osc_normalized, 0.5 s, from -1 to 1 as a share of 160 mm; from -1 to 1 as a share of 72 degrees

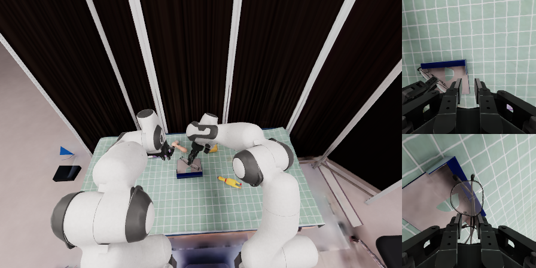R 528 74 107, -35 39 -85, -79 37 49, 21. L 477 199 239, -1 -12 -99, 4 99 -12, 20. Camera -116 9 1125, 65 0 -76, -2 -100 -2

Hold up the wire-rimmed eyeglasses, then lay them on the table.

[-0.174, -0.125, 0.200, 0.157, 0.141, -0.359, 1.00, 0.054, -0.163, 0.113, -0.048, 0.006, -0.034, 0.53]
